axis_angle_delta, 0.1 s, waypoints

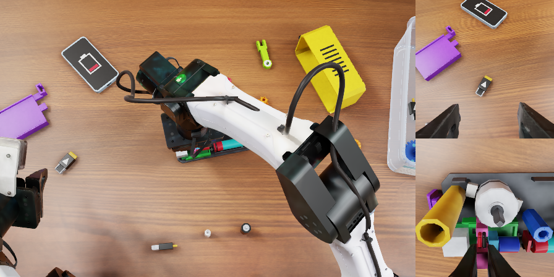R 296 48 49, 1 2 -100, 19 -98 -1, 8. L 200 307 185, 70 -10 -70, -14 -99 1, 44. Camera 19 35 906, 31 -2 -95, -1 -100 1

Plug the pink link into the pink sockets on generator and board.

right position: 0.1 0.1 0.0; rotation: -0.76 0.63 0.16 0.7; gripper: 2.3
left position: 0.0 0.0 0.0; rotation: -0.16 0.85 0.50 0.9; gripper: 4.3
